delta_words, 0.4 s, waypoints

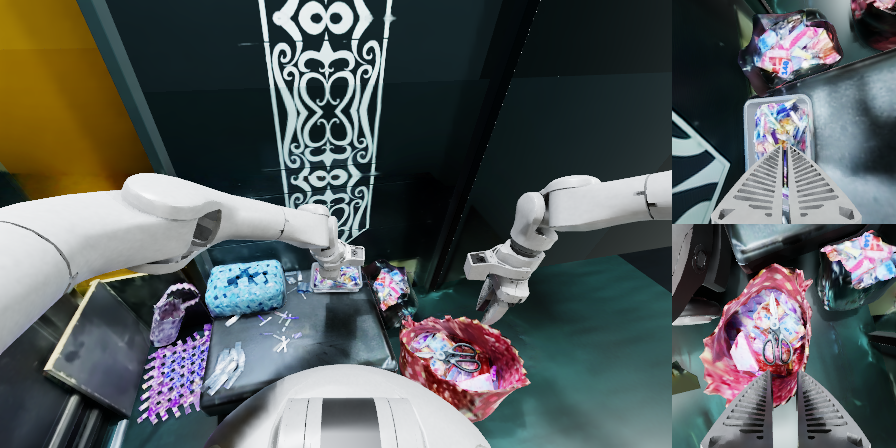R 394 631 413, 0 100 0, 13 0 99, 33. L 9 696 600, 13 91 40, -2 41 -91, 4. Base. Camera 971, 0 62 78, 100 0 0

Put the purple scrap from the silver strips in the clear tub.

R right 0 tipaway 0 open 3 L right 14 down 11 away 11 tipaway 0 close 2 B500500500
